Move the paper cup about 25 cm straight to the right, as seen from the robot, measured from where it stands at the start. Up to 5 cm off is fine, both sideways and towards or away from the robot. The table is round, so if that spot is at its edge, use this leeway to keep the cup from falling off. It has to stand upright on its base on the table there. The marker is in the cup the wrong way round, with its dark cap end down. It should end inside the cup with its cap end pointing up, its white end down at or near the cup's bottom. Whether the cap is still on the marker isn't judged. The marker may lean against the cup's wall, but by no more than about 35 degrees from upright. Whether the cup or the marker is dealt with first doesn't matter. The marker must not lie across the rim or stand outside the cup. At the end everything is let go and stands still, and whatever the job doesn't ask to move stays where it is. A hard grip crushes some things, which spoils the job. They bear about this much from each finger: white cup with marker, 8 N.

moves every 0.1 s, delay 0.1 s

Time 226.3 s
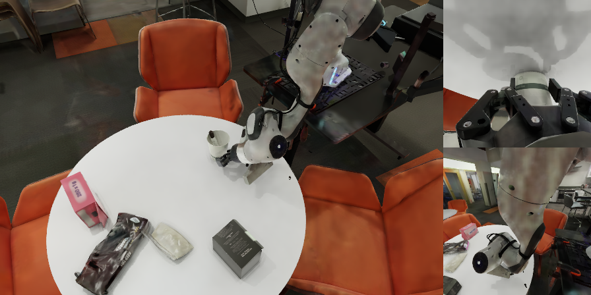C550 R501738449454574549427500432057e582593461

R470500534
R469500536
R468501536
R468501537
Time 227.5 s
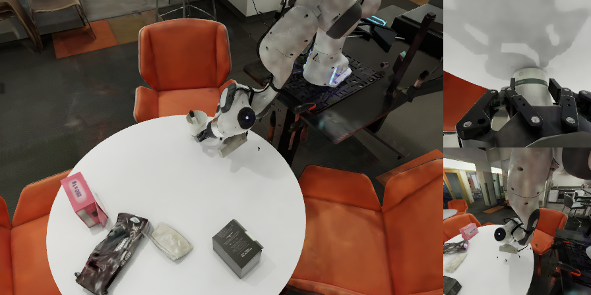C550 R479736477454574549426499432058e571593466

R469509531
R471509528
R480508516
R488507506501497500500
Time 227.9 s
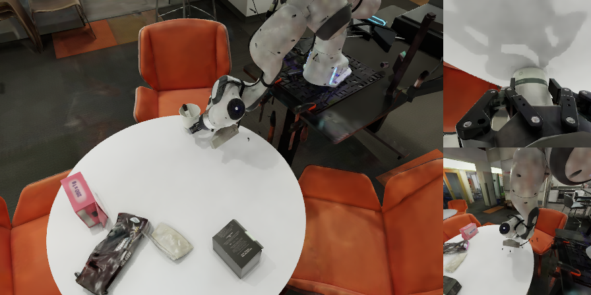C550 R472736487455575549426500433058e566594468

R500502491501497500500
R509498480501497500500
R514481475501497499531
R519465474500498499531
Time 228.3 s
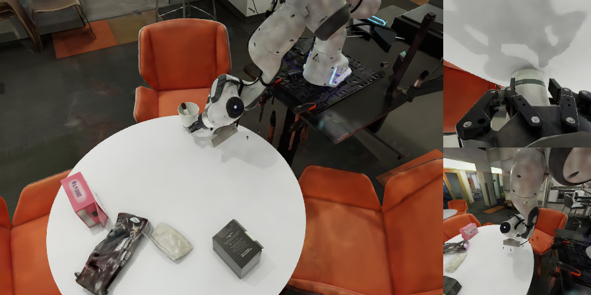C550 R472735485454575547428499431059e567592469

R518445482499500497529
R517431489498500495520
R513424497496501492512
R512422501494501491500
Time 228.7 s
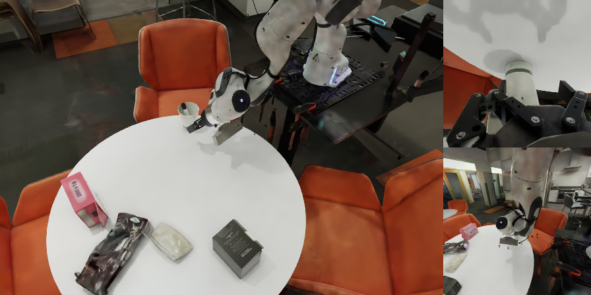C550 R475720478454577544429498430088e571580473

R510436504495501491500
R510451505496501492500
R510472504498501494500
R508488502500501496500
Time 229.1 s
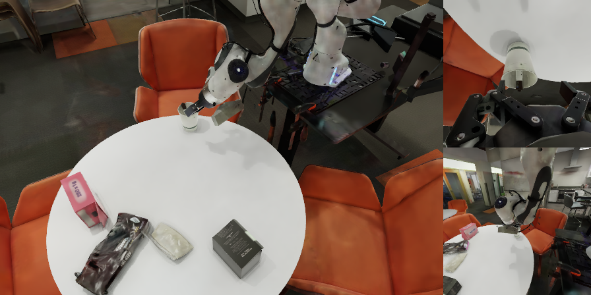C550 R476703479459582540429498430088e574565483

R506497501502501498500
R503501500502501498500
hold
hold
